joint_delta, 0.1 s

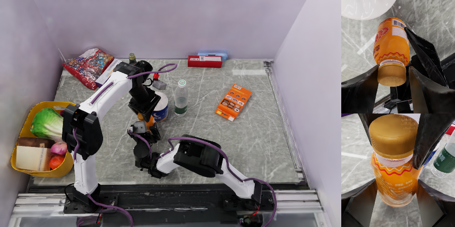R joints 71 136 69 68 72 -16, 310 94 79, 100 -2 2, -2 -97 25, 60. L joints -27 113 103 -73 13 12, 315 105 147, 2 -27 -96, -65 -74 19, 47. Camera -185 19 961, 53 -2 -85, -2 -100 2

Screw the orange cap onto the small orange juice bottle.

R500500488477510508460 L504498519477502507499
